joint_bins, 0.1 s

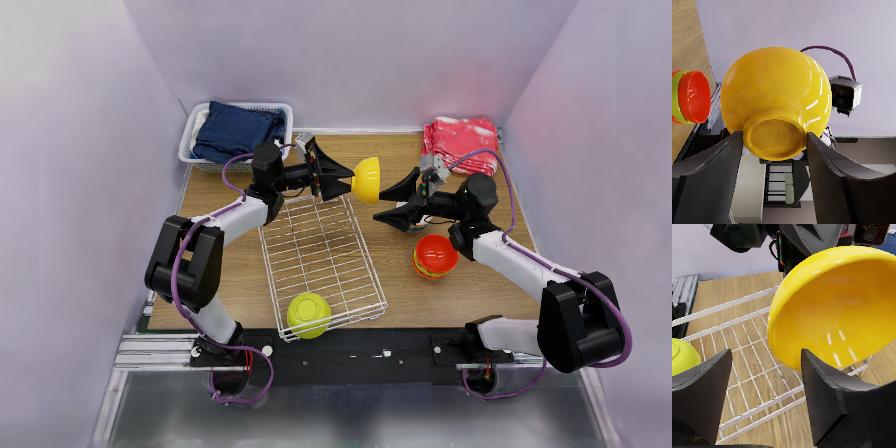R joints 16 76 39 45 -65 11, 277 -62 255, 16 99 7, 98 -15 -8, 56. L joints -20 99 59 40 57 -92, 344 9 264, 22 -98 0, 2 1 100, 52. Camera -112 45 855, 49 -1 -87, -1 -100 0

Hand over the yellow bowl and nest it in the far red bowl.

129 128 129 127 129 128 168 128 128 128 128 128 128 119
